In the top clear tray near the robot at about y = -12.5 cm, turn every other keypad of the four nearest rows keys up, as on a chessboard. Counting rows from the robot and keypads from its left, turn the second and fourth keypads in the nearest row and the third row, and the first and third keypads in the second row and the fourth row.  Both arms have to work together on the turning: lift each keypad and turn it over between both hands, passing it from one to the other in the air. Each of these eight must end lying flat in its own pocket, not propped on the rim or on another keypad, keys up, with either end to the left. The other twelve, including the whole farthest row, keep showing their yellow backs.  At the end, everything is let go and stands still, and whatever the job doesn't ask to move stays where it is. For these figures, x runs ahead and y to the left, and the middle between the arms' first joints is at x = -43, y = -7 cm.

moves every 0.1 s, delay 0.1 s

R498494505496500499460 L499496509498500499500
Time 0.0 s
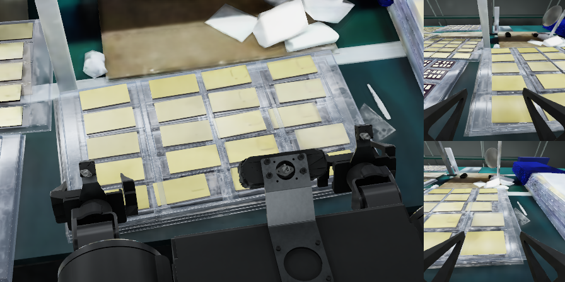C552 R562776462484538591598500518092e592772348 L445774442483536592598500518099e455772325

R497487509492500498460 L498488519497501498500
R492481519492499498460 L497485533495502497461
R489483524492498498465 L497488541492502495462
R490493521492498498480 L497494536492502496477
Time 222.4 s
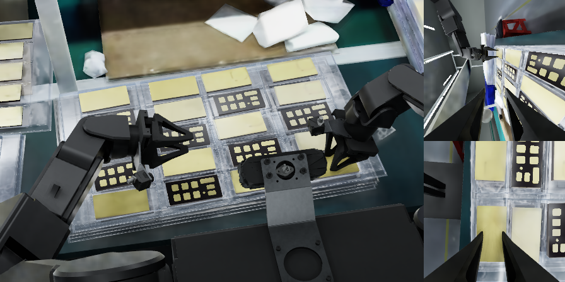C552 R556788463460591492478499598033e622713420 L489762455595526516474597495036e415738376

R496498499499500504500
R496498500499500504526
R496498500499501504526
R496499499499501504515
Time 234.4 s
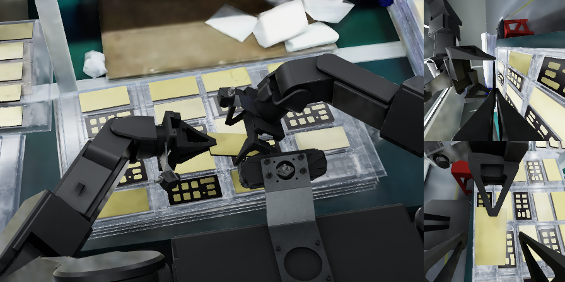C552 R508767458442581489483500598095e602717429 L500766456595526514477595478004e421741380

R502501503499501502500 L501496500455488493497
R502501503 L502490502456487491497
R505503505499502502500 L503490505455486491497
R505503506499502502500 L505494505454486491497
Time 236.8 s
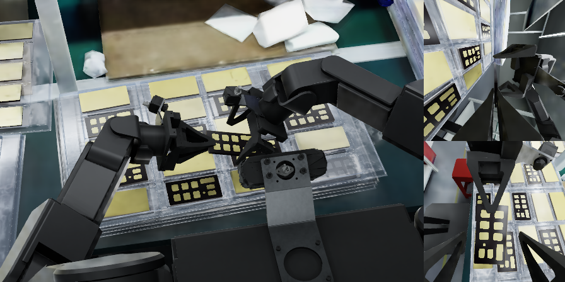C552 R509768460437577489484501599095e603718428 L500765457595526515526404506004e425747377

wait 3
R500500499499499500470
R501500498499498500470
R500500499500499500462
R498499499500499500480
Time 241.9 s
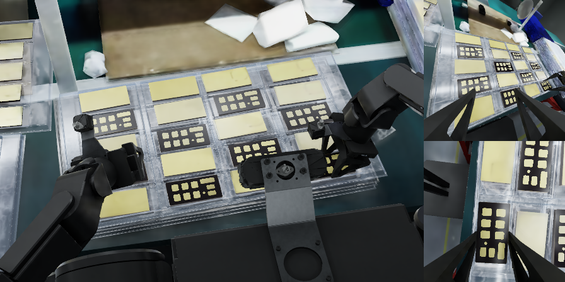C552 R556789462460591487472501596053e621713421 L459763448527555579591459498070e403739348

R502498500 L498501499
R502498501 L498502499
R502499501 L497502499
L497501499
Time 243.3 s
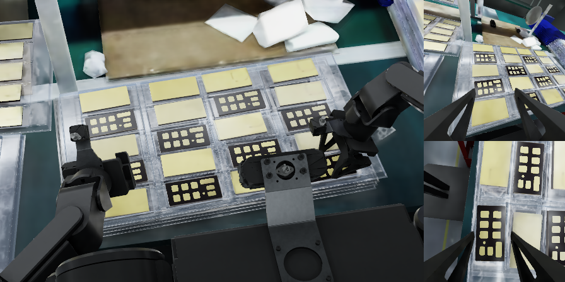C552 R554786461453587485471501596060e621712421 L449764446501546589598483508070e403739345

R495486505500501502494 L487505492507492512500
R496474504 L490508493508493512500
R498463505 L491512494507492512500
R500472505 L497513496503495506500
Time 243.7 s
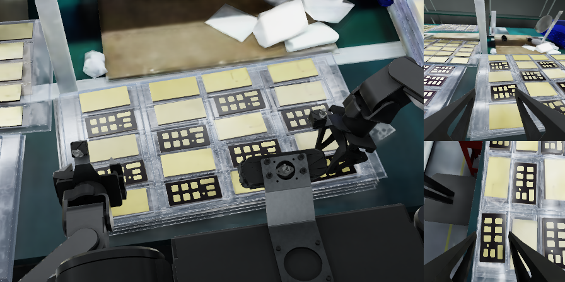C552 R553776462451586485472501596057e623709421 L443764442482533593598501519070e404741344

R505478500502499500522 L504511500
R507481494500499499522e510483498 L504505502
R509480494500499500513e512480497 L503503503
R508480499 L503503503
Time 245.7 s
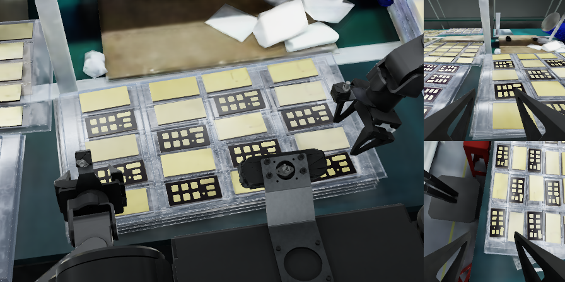C552 R560762458451586485471500596078e632697418 L443766442482533592598500519070e405743344

hold
hold
hold
hold
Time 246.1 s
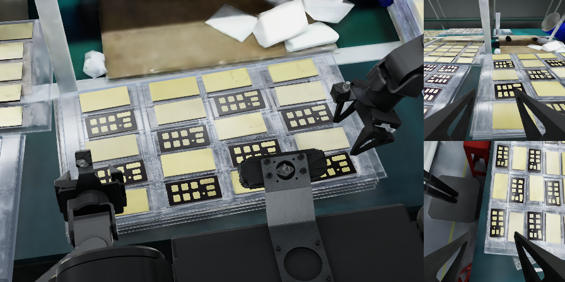C552 R560762458451586485471500596078e632697418 L443766442482533592598500519070e405743344

hold
hold
hold
hold
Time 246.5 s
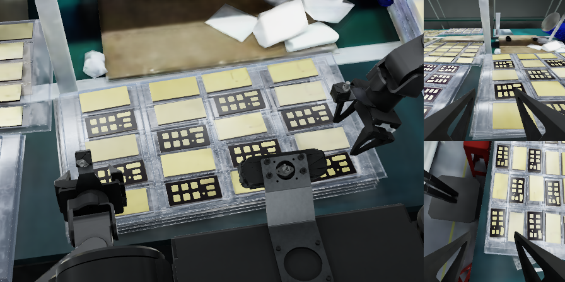C552 R560762458451586485471500596078e632697418 L443766442482533592598500519070e405743344

done
